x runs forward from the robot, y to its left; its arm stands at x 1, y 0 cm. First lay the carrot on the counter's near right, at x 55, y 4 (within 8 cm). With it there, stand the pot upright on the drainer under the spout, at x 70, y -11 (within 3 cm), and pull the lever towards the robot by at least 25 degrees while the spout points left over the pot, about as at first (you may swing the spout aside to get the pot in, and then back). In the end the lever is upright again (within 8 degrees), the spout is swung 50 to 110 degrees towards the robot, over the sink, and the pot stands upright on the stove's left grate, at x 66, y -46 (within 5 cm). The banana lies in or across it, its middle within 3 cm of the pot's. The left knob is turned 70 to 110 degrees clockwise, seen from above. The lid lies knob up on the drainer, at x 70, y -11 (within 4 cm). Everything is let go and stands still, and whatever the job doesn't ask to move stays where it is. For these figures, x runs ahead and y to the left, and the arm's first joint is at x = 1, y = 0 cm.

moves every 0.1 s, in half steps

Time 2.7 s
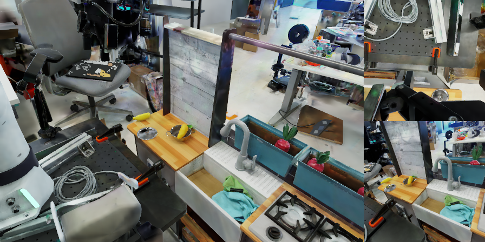C536 R436567419476597489427490567085e376475338

R515520513501496498500
R530540528503494495500
R556578550506488490493
R576606566507482488493
R592628578506478484489
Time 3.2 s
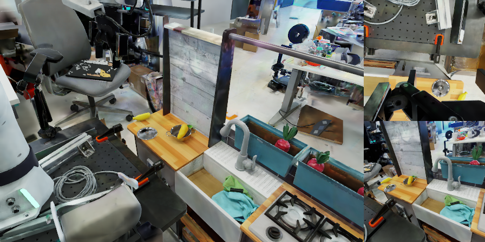C536 R443576426482598493424490565077e381473344

R597638585506476484495
R600642588506474484491
R601642592506474484495
R604638596508474484490
R607636599508474484495
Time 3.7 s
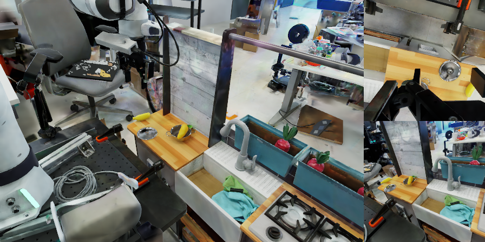C536 R460601440494600498416496554065e400472364

R609638601508474484491
R611640600508474484495
R616642601508476484491
R620642600508476484494
R621644598510476483491
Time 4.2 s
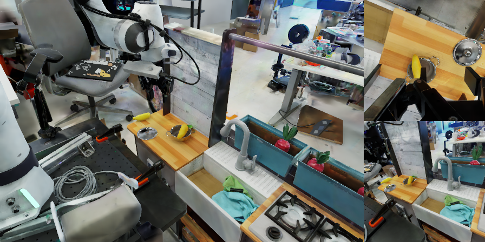C536 R477625457505600504409503542051e421483385

R622644600510476483495
R608636588509478485493
R598626581507480486500
R573598560505484488500
R554572544502488491500
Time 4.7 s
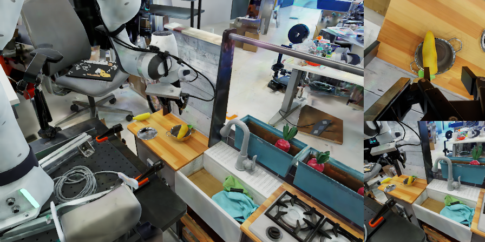C536 R491647468511599510406507534044e436500400

R534540529500492494500
R526514520500494494500
R520500516500494494500
R515494511501494496500
R515496509499494496500
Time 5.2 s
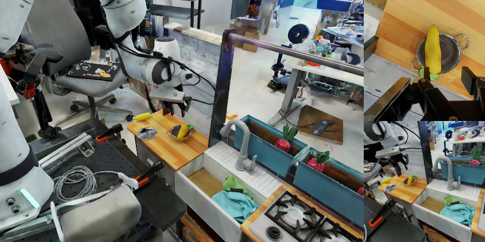C536 R494652471512599511406507533044e439505403

R512498507499494496500
R511498503
R507500502
hold
hold
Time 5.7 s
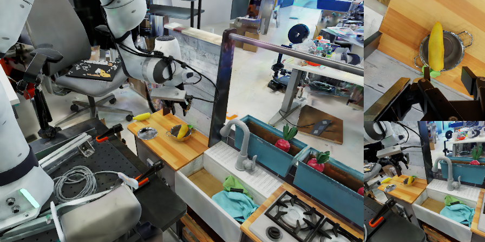C536 R496651472513599511405509531044e439506403

hold
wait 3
R502524501
R505546505
R508574508
R512594514
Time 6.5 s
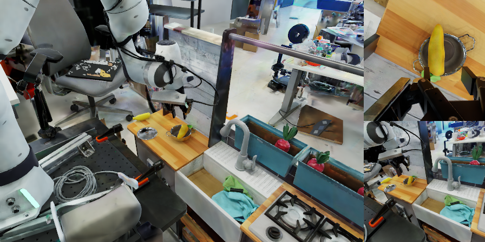C536 R496655472513599510405509530044e440508405

R513588517
R515584519501498498500
R515572519
R515560519
R512546516
